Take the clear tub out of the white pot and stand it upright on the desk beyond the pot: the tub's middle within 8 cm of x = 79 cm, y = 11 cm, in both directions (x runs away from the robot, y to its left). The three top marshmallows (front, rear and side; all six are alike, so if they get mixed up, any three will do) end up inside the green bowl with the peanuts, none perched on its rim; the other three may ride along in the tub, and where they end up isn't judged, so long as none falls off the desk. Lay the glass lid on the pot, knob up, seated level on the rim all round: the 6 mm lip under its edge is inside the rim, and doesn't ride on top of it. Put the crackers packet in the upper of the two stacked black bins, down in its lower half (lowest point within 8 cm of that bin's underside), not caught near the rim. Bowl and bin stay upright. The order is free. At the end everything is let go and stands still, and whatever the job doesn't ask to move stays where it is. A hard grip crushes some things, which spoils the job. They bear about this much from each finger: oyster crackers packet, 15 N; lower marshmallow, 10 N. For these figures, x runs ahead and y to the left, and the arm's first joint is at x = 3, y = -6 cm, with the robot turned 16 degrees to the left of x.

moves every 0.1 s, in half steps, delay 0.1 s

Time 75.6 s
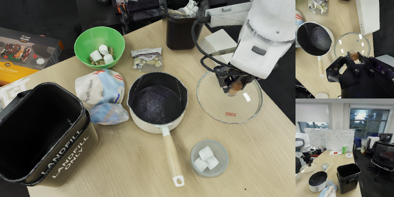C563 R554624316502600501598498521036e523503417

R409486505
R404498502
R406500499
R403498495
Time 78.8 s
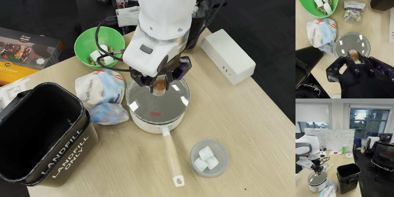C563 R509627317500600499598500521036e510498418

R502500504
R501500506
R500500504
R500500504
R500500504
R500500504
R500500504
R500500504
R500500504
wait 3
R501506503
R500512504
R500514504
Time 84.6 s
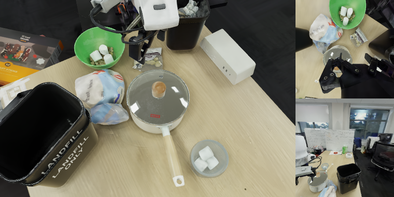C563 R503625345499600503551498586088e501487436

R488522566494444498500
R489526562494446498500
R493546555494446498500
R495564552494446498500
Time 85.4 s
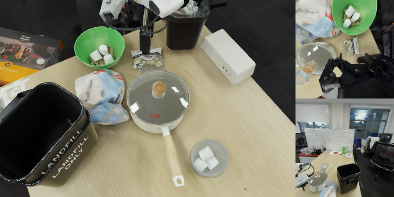C563 R502636360499600502507498600088e500486438

R502566504497480498500
R502562501497490498500
R501558498496494500500
R501550498
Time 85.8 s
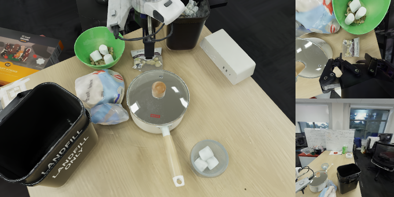C563 R502644361500600502497498600088e502489432

R501542498
R500536496
R499532494
R500530493
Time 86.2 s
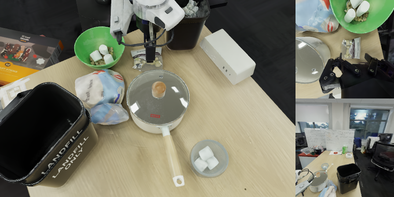C563 R503649362499600502496498600088e504491427

R500530493
R500530493
R498526492
R498520489
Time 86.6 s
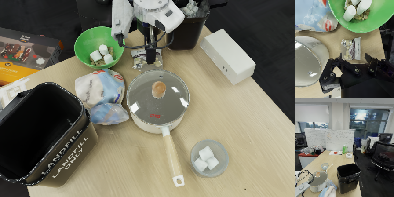C563 R503652363499600502496498600088e504492425

R498514489
R499510487
R499510487
R499510487
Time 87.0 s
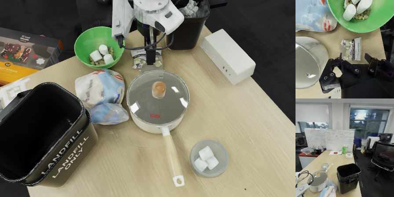C563 R503653363499600502496498600088e504493424

R497510491
R497508493
R499504497
hold
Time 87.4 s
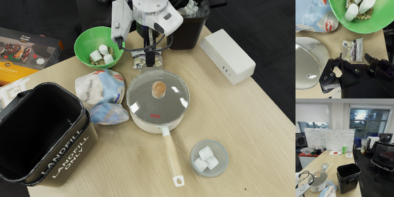C563 R503655362500600500496500600088e504494423

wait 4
R501506503
R501516503500498500500
R501522503
R498526503
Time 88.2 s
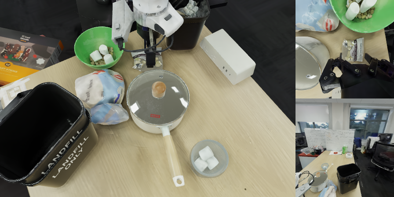C563 R503655362500600500496500600088e504495422

R498528503
R497526501
R498520499
R499518497
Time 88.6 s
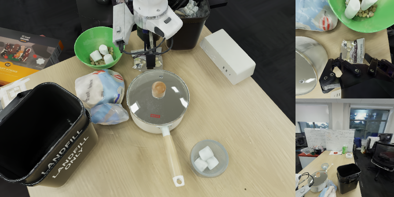C563 R503659362500600500495500600088e505496419

R499520497
R499516497
R499512497
R499508497
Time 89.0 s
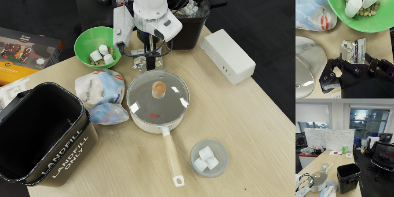C563 R503661362500600500495500600088e505498417

R499504497
hold
hold
hold
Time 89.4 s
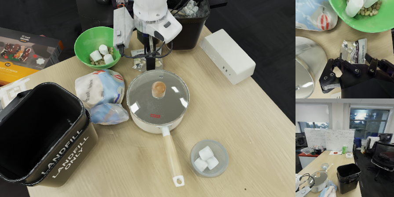C563 R503661362500600500495500600088e505498416

hold
R499498502500500500494
R499496502500500500494
R499498502
R500494507
R500474504
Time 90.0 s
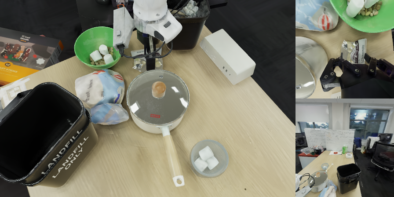C563 R503661361500600500495500600083e504498417

R498454503
R497422498
R494396494
R495366492
R497346491
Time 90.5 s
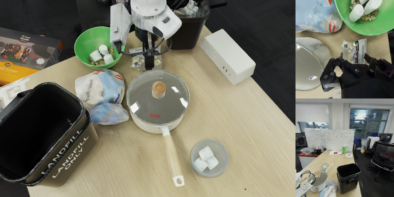C563 R502654359500600499494501600083e503494422

R488338485503510499500
R479338477503518499500
R468342472502524501500
R462348466503526502500
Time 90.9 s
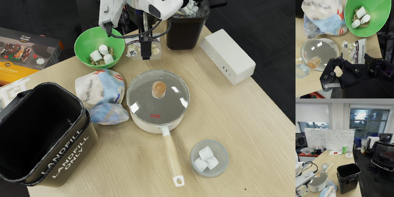C563 R500632353501600499497501600083e499487438

R456356462503528502500
R452360457505528503500
R443370449504530505500
R435378439506532506500
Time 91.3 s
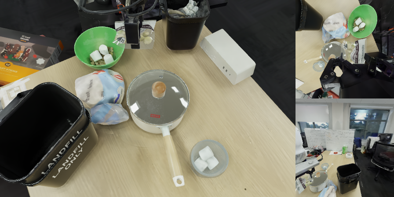C563 R493608343503600498511502599083e496484447

R434404436506530506500
R436428437506528506500
R437448436507526507500
R455472455508520505500
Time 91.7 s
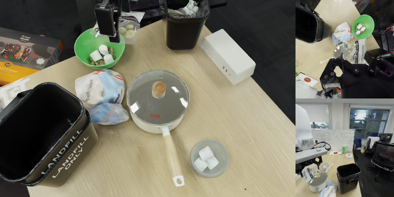C563 R486595335502600497521503598083e495484447

R457484449508520505500
R454488442508520503500
R447486430506522502500
R456490446506518502500
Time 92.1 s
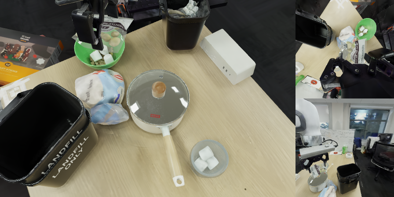C563 R479592326501600497527503596083e495486440

R454494442508518503500
R453498436508518503500
R447498428506520502500
R456500443506518502500
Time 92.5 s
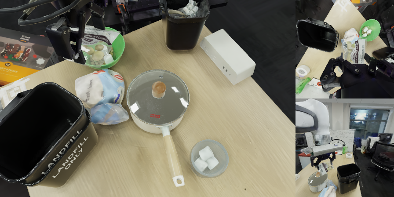C563 R473591317501600497534502594083e495489431

R455502440506518502500
R453500436506518502500
R446498425506520502500
R457498441508518503500
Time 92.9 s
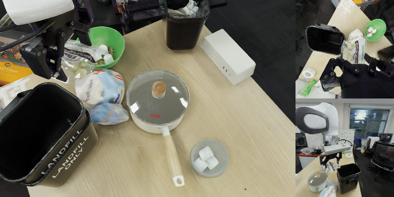C563 R466592306502600497540502592083e494495421

R455500438508518503500
R453500432507520504500
R447498423505520503500
R457496441505518503500
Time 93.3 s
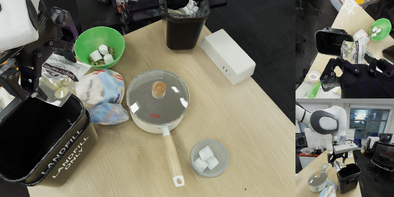C563 R459592297501600498545501589083e492501412

R459500442505518503500
R464500446505518503500
R465498447505518503500
R469498452505516503500
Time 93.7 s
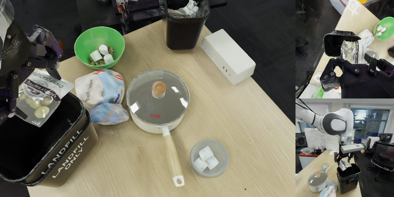C563 R454593290502600498549501587083e490508405

R472498458505514503500
R482498472505512503500
R490502479505510503500
R494506487505510503500
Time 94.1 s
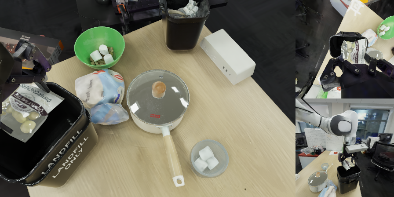C563 R450594285501600498552501586083e488515400

R497508491505510503500
R497510493505510503500
R496510495504510500500
R496510495504510500500
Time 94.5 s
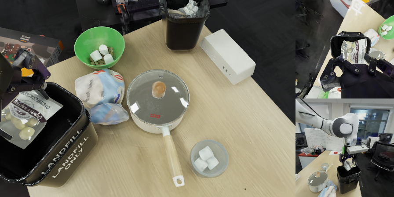C563 R449596283501600498552501585083e487518398

R498504496503508502500
R501498498503508502500
R503494499503508502500
R504490500503508502500
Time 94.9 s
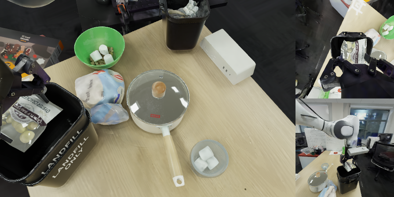C563 R449598282501600499553501585083e486519397

R503490502503508502500
R503492502503508502500
R501494503503506502500
R501496503503504502500
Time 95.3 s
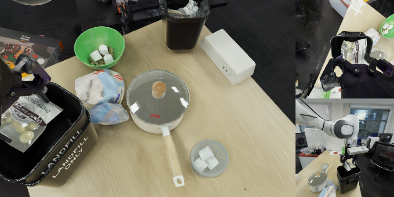C563 R449597282501600499554500584083e486520397

hold
hold
R494502501
R494500501
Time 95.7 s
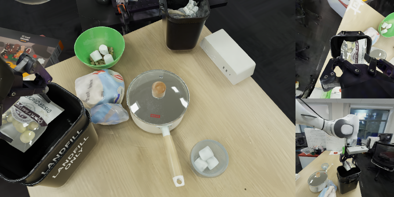C563 R450597282501600500556500583083e486520396

R496500502
hold
hold
hold
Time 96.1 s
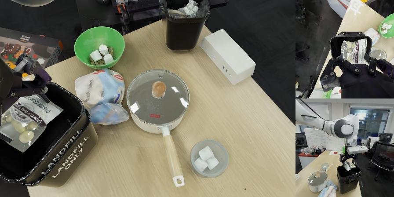C563 R449597282500600500556500583083e486521396

hold
R501516498
R500534496
R502552494
R502566489
R503582488
R504592491
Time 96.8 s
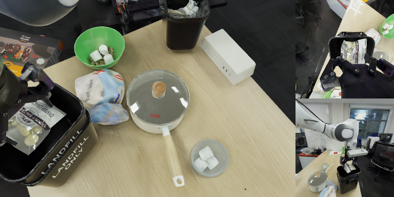C563 R449604282500600502556499583083e486523395

R504574493
R505576496
R507580497
R508566495
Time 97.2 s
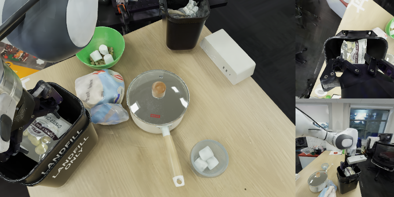C563 R448616282499600502556499583083e486527393

R508572498
R509570497495500497500
R509568497495500497500
R508560498493500496500
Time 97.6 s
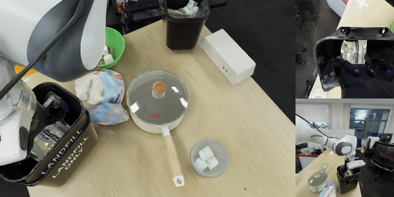C563 R448627282498600503555499583083e486531391

R507552497494500494500
R507542497494502494500
R508532495494500494500
R508526495494500494500
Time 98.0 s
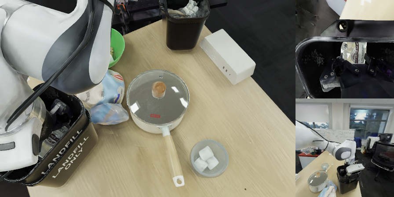C563 R448634282497600503555499583083e486533390

R508524495494500494500
R508524495494500494500
R506524494494500494500
R506524494494502494500
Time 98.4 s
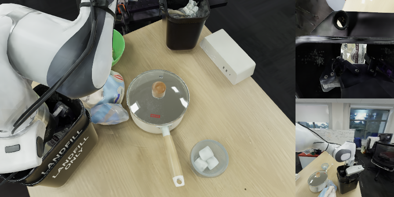C563 R448636282497600503555499583083e486535389

R506518494494502494500
R504514493493502493500
R505508492493500493500
R504506493494500494500
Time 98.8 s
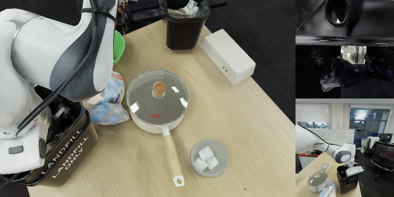C563 R448638282498600503555499583083e486535389

R506504494494500494500
R506504494493500496500
R505504496493500496500
R504504500
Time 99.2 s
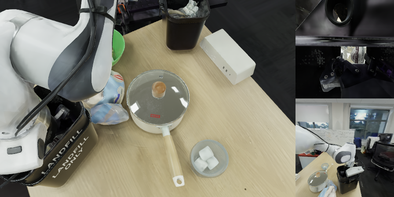C563 R449639281499600501556500583083e486536389

R504502505
R504498505
R502494504
R502492504
